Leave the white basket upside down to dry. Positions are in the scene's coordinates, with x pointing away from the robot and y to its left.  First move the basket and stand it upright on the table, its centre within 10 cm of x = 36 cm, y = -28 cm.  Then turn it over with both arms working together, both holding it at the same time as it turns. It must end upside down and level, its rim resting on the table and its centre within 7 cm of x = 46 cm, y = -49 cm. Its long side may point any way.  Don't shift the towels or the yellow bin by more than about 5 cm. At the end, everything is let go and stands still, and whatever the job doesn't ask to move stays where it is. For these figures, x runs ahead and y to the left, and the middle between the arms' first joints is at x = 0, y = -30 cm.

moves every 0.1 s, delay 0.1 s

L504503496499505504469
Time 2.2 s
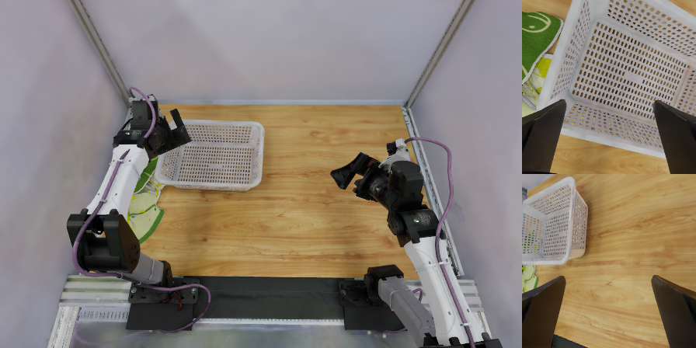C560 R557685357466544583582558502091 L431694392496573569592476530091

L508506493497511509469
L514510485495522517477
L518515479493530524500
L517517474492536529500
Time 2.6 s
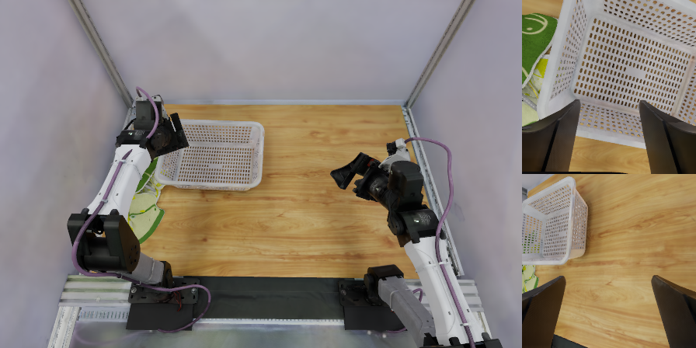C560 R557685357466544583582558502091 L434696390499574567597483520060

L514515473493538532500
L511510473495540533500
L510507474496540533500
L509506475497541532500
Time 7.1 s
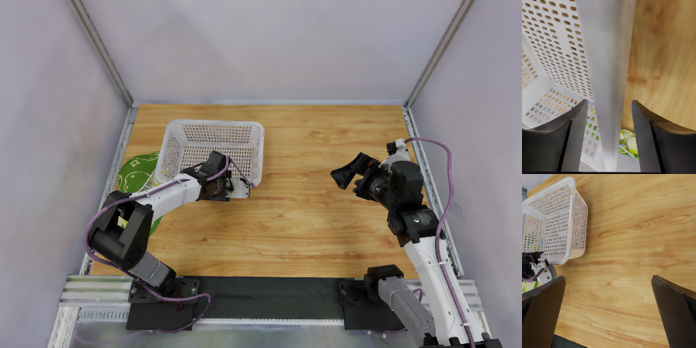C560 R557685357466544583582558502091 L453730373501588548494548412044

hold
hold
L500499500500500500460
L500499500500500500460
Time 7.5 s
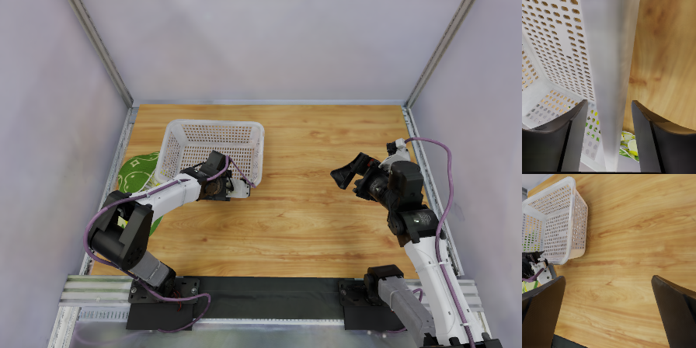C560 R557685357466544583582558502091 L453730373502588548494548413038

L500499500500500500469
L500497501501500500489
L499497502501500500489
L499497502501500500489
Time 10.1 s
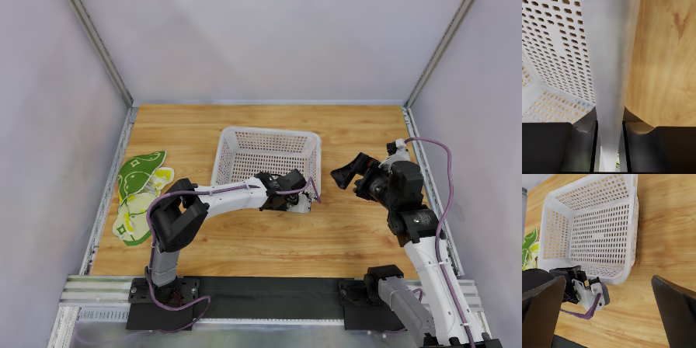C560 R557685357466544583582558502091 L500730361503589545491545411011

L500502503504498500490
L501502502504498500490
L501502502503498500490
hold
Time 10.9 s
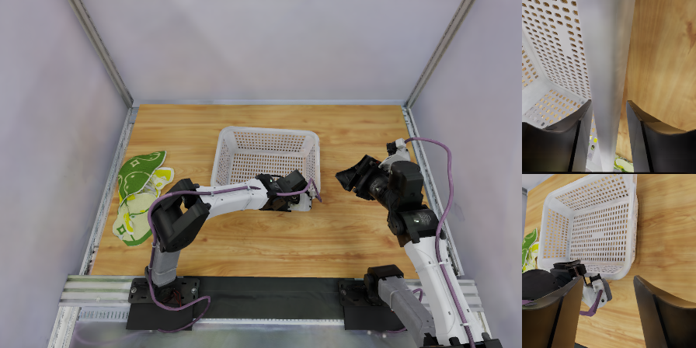C560 R557685357466544583582558502051 L501730363504587550494550414034

R499503502502496496486 L496495492497501503500
R499506504504493493500 L496487489497502502500
R498512508509485485500 L497472481497502502500
R497516511513479479500 L498457476
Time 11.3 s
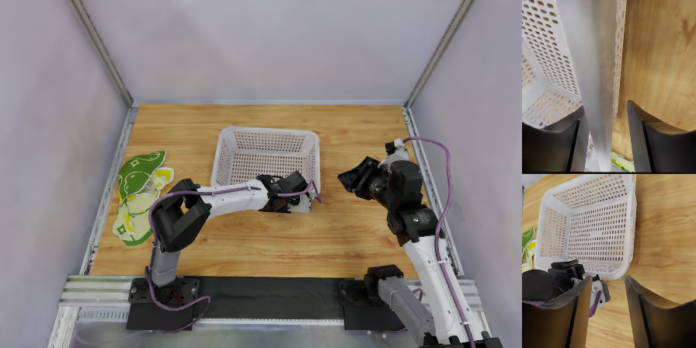C560 R557686357466545582583555505035 L500731362502587548493548413035

R497518515520472472500 L485441482495502495500
R497517518526467468500 L471431491491503489500
R497515520531464465500 L453434503487508481500
R497511521535462465500 L441444512484512477500
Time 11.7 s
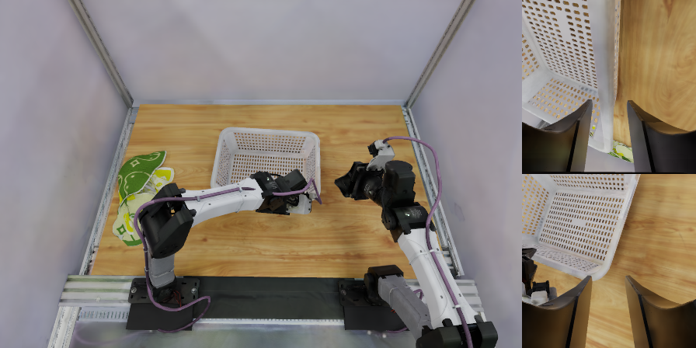C560 R557695360458546578590532530035 L497718358506589545493545411035

R496508523539462465500 L439457511488520473500
R496506524541462465500 L446465505493527470500
R496504526544462466500 L462469504505534467500
R495503528545463467500 L476464511516537463500
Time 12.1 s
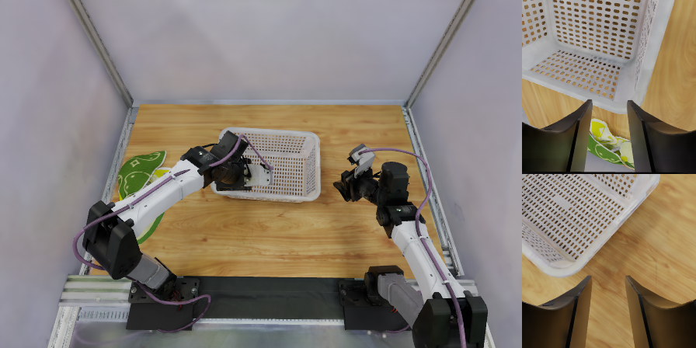C560 R557704366446542573578493562035 L472705365529588537500539408035

R496503529547464468500 L491467524529538465500
R494502528549464469500 L499470535538538467500
R494501526551465470500 L504484545545536473500
R494501524553466471500 L504492552549534477500
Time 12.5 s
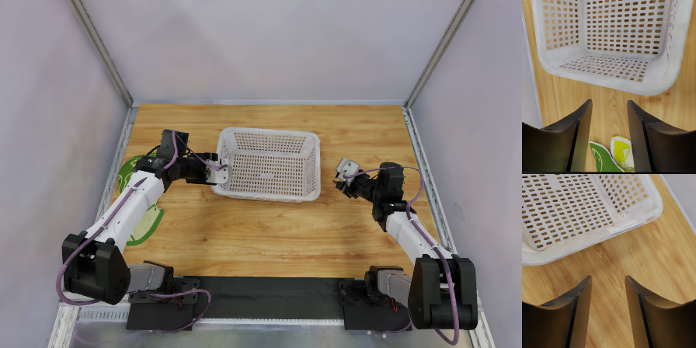C560 R557711373434536566547452574035 L460703373560568543496556417035

R493501518555467472500 L502504550553531482500
R493500514556468474500 L500514545554529486500
R492497506555471476500 L496514523556527490500
R492494501554473479500 L494506508558526493500
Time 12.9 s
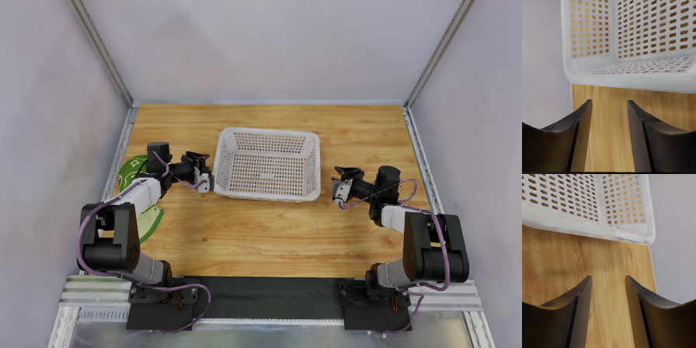C560 R556719379424529559512418556035 L455718387577543548493580441035

R491490495548477483500 L496491493555523495500
R492488493542480486500 L498481485550521498500
R493487492532485490500 L503473484541517499500
R495487493524489493500 L505471485532514500500
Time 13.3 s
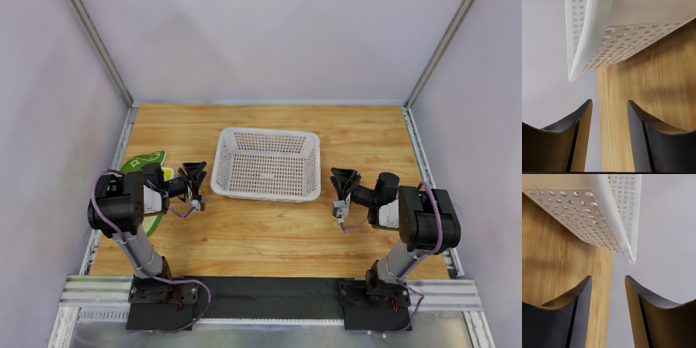C560 R555721379417520553489403521035 L451727387584521549491596474035

R496490494515492496500 L506475489522511500500
R497494495509495498500 L506481490515509500500
R498497495504496500500 L504487492509508499500
R499499495502497500500 L503492492505507499500
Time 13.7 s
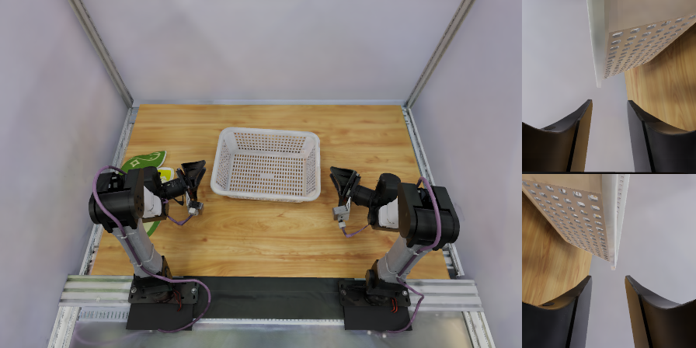C560 R554718378415517550483401505035 L451722387587513548489599494035

R499500495 L503495492503506499500
R500500496 L503496492502506499500
R499501497 L503497493502505499500
R500502498 L502498494501504499500
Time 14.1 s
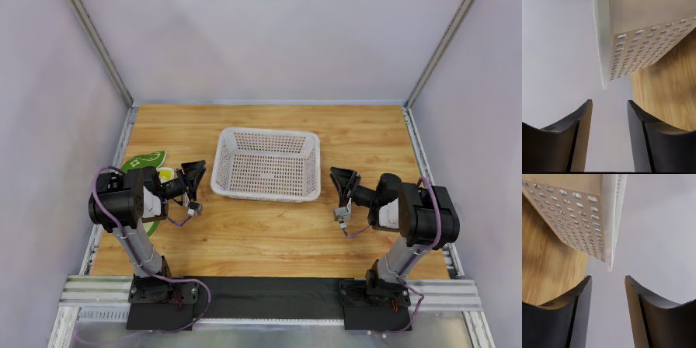C560 R554717378414516549483401502035 L452721386588511545489599498035

R500502499 L502499496
L501500498
hold
hold
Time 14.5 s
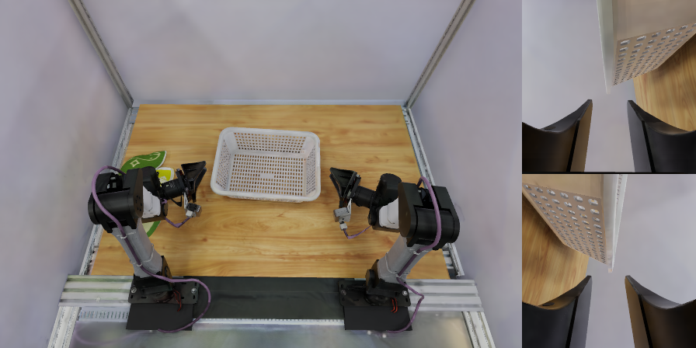C560 R553718377414516548484401503035 L452720385590510543489599500035

hold
hold
hold
hold
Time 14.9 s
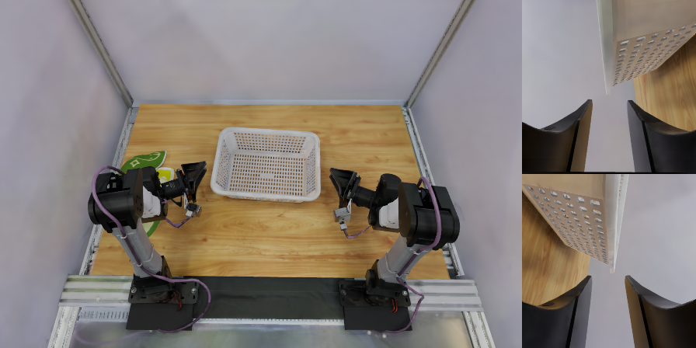C560 R553718377414516548484401503035 L452720384590510542489599500035

R495499503 L504501503
R490499506 L509500505
R482499511 L517500509
R475500515 L523500513
R475499517 L522500516
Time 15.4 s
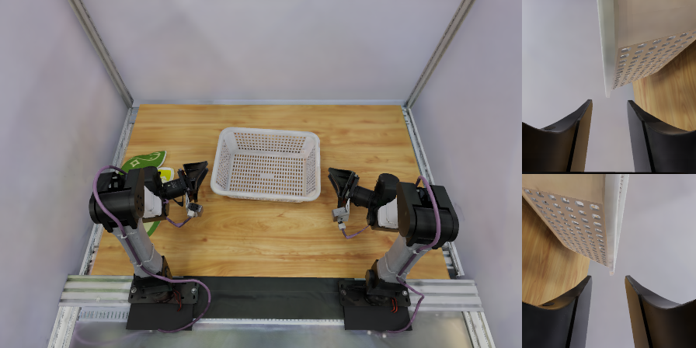C560 R551719377414517547483401504035 L455721384591510541490599499035

R479495520 L517498518501496500500
R487492520503503501500 L510495519503495500500
R490492518503503501500 L507494517503495500500
R494494514502503501500 L503494515503495500500
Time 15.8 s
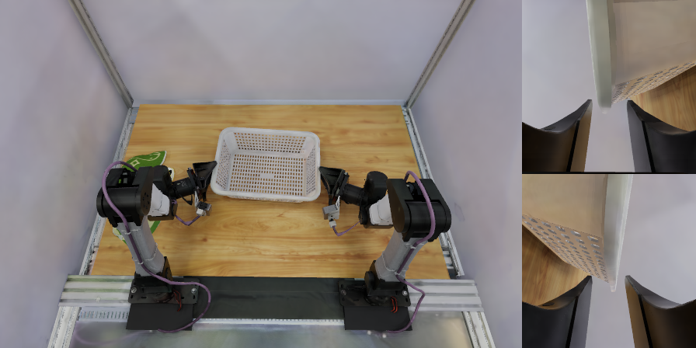C560 R545720380413517547483402505035 L461722386591511541489599497035

R495494511502502501500 L501493513503496500500
R496493509503501501500 L500494512503497500500
R496493509503501501500 L500494511503497500500
R496493509 L500494511503497500500
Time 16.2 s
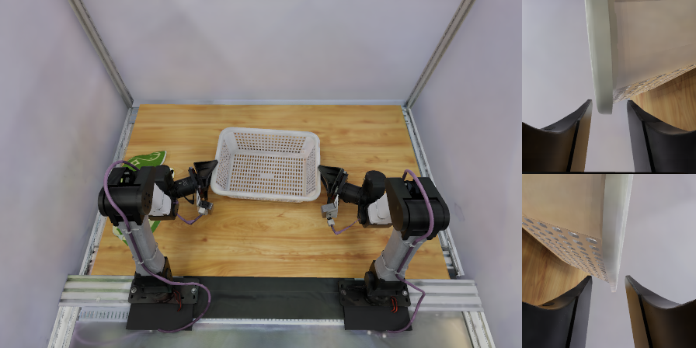C560 R545720381414517548483402505035 L461722387590511542489599496035

R496493509 L500494510503497500500
R497494507 L500495509503498500500
R498496504 L500497505
R499499502 L500499502
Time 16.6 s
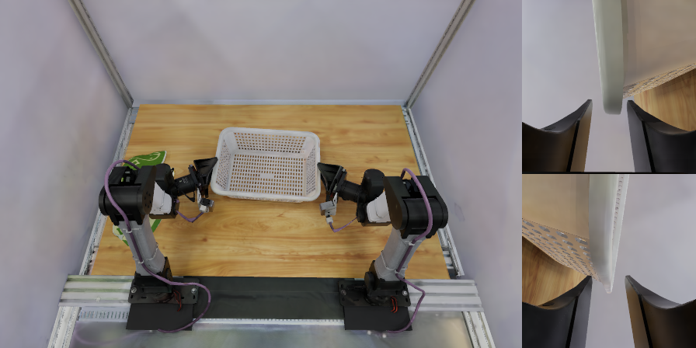C560 R544718382414516548484401503035 L461721389589510544489599498035

hold
hold
hold
hold
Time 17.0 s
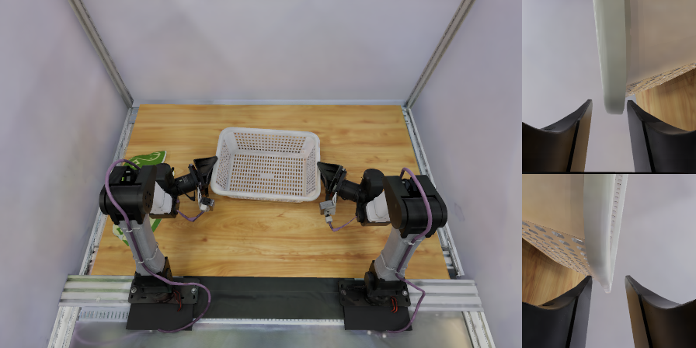C560 R544718383414515549484401503035 L461720390589510545489599499035

R500500499500500500495 L500500499500500500495
R500500499500500500495 L500500499500500500495
R500500499500500500490 L500500499500500500490
R500500499500500500490 L500500499500500500490
R500500499500500500490 L500500499499500500490
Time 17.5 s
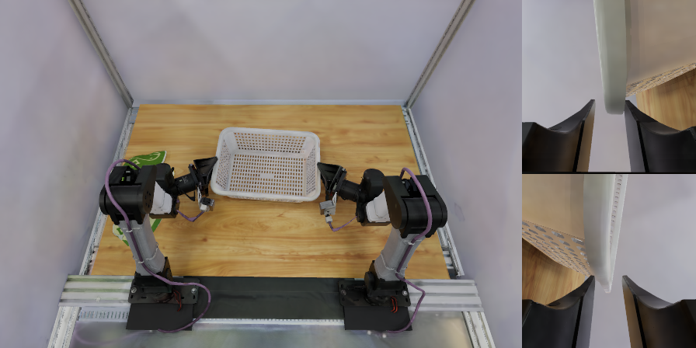C560 R544718383414515549484401503027 L461720390589510545489599499026

R500500499500500500490 L500500499500500500490
R500493499499500500490 L501493499499500500490
R499486499499500500491 L501486499499500500491
R498472499494500501493 L502472499494501500493
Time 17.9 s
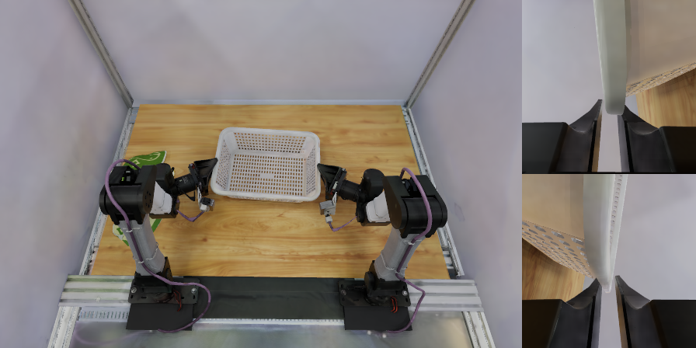C560 R544718383414516549484401503013 L461720390589510544489599499012

R498457500491500503494 L502457500490501500495
R498452501483500505495 L503452501482501499495
R499457501475500507495 L504457501474501499495
R501474499465500509495 L507476499464502498495
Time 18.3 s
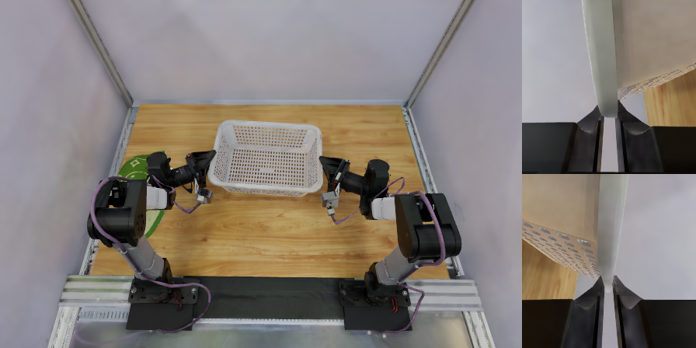C560 R544705384414516549487401509008 L461707391589512544490599493008

R504490496458500510505 L509492496457502498505
R507498494456501511500 L513500494454503497500
R508497491456500512500 L516500491454503497500
R510494490458501512500 L518497491456503496500
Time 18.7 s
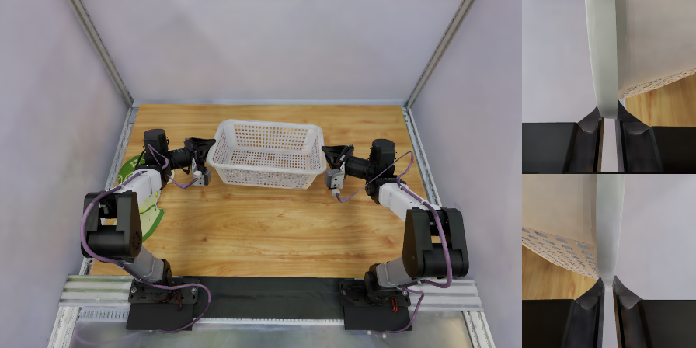C560 R545698388414524546495408539008 L463699394589524539492592462008

R511492491459501512500 L518498492457503495500
R511497490459502512500 L519503492456503494500
R511503490458502513500 L519506491455502494500
R511506490458502513500 L519506491455501494500
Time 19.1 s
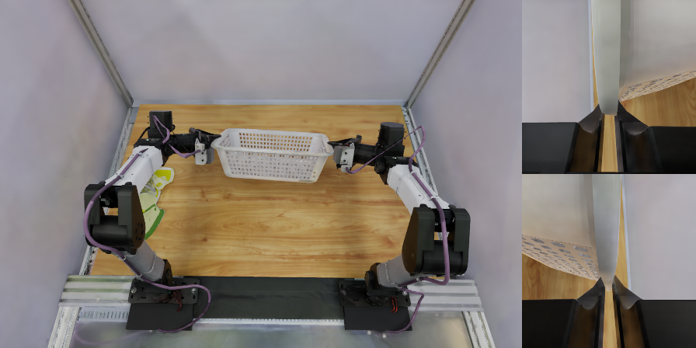C560 R549694390415532541505426567007 L467697396590533529494574433007

R512504490458502514500 L520504490456500493500
R512501491459502515500 L520501491456499492500
R512500489459503516500 L521499491456499492500
R512499488459504517500 L521497492456498491500
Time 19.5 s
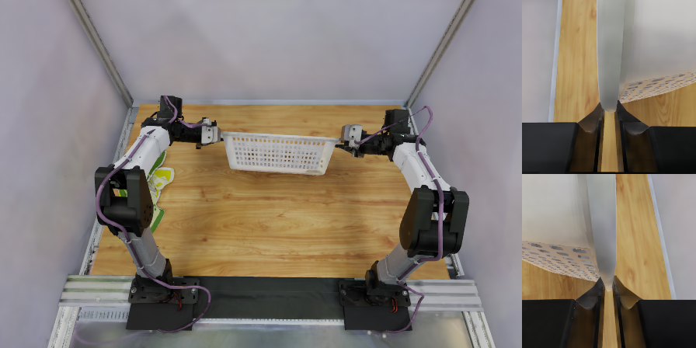C560 R554696393414539534513453588008 L472699398590539518497547412008

R512497487459505518500 L521495492455497490500
R512494487459506519500 L521494490455496489500
R512491488459507519500 L522491491456495489500
R512490489460510521500 L522490492456493488500
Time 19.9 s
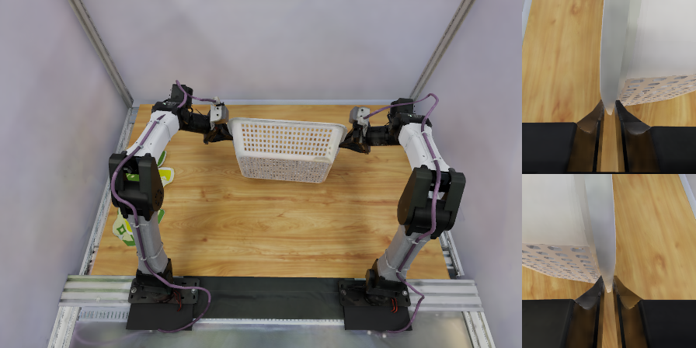C560 R559699395413543526522486597008 L477700401591541509503514401009

R512490489460512522500 L523489493456492487500
R512492489461514523500 L523491494457490487500
R512492493463516523500 L523493496458489487500
R513494497465517523500 L524497499459488488505
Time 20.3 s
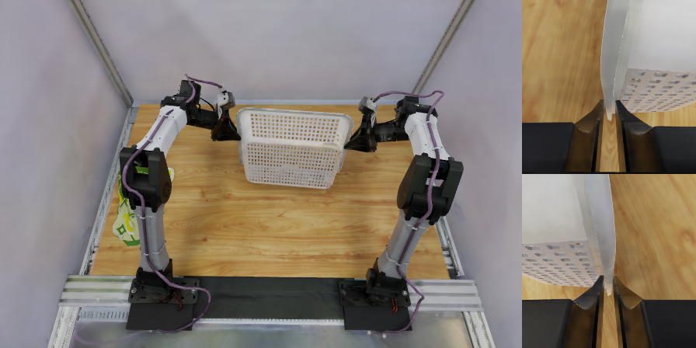C560 R565702395412542522533520592009 L482702402592539505514480403010

R513496500466518523500 L525499502460487488500
R514499503467519522500 L526504503461487489500
R515502505467519521505 L526509503461488491500
R515505507468519519500 L527515502460489493500
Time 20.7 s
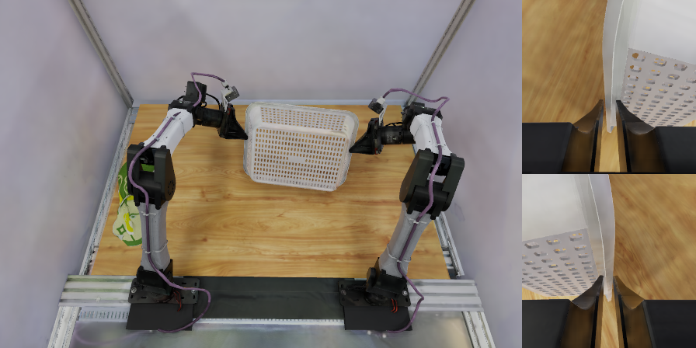C560 R571707395412540525544551574010 L488704406593536509527450418011

R516509509468519518500 L527520503460489495500
R516516510468518516500 L527524505462488497500
R517522510468518515500 L527526508464487499500
R518534509468518513500 L526534510466487500500
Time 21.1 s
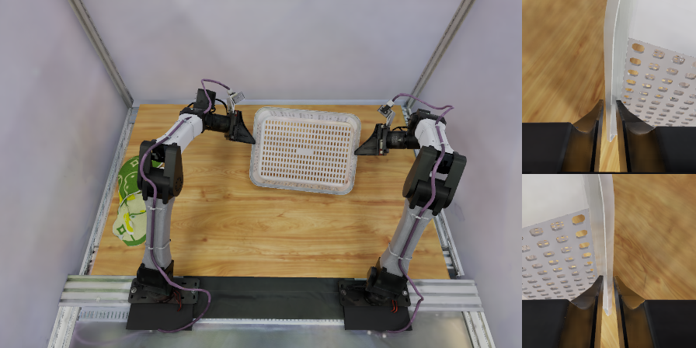C560 R578715398413540529549575545011 L494715408593537507534424445011

R518544508467517511500 L526543511466487502500
R516547506471515509500 L522546509470489502500
R513547505473513507500 L518546507473490503500
R509536502479510506500 L512534504480492502500
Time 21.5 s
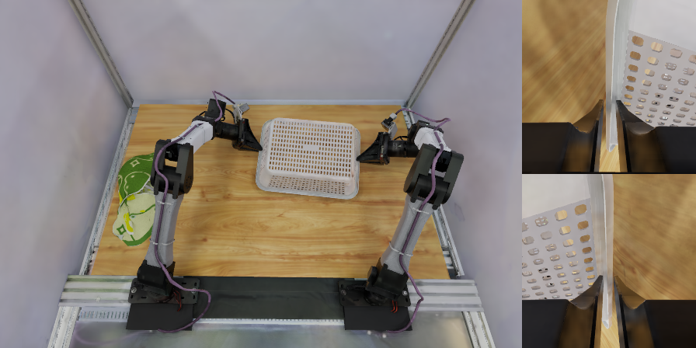C560 R583731400415543531549586513011 L499731411590542506543413477011

R506525502484508505500 L507523504486494501500
R504513501490506504500 L505510504492496500500
R504506501494505504500 L505504504496498499500
R504501501497503503500 L505501503
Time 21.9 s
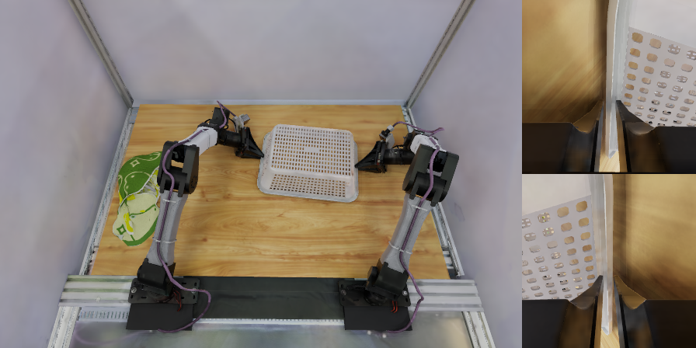C560 R585742400417546530547588495011 L500741412589546505546411495011

R503500499497502503500 L504501502
R501499498497502503500 L504501501
R501498498498501503500 L504501501
R501497497498501503500 L504501500
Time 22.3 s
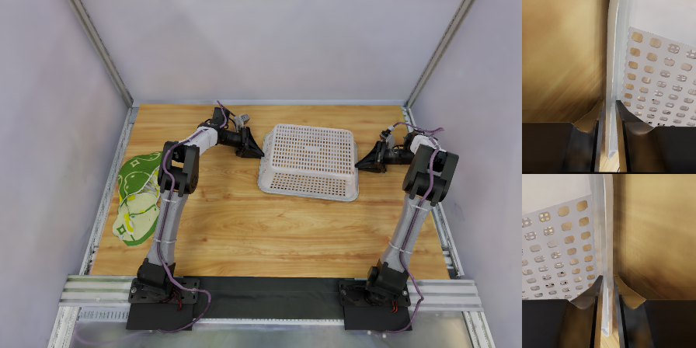C560 R585743401417547530547588494011 L500741412589546506546411497011

R501497497498501503500 L504501500
R500498497499501503500 L503501500
R499498497499500503500 L503501499
R499498498499500503500 L503501499
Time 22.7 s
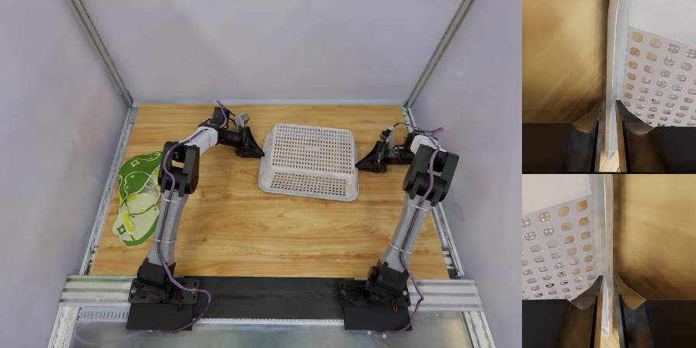C560 R585743401417547530547588493011 L500741413589546506546411497011

R498497498 L502501499
R498497498 L502501499
R498498498 L502501498
R498498498 L501501498
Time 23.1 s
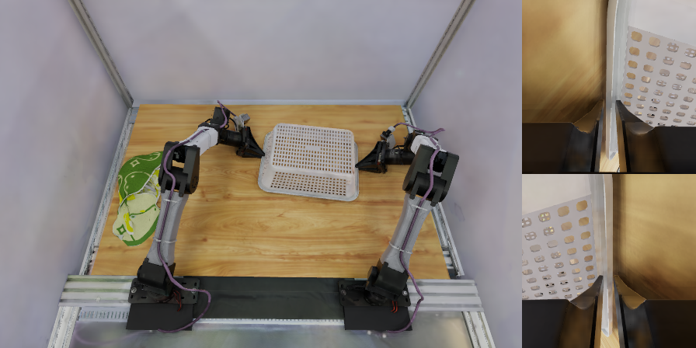C560 R586743400417546530546588492011 L500741413589545506545411497011

R498498499 L501501498
R498497499 L501501498
R498497500
R499498500
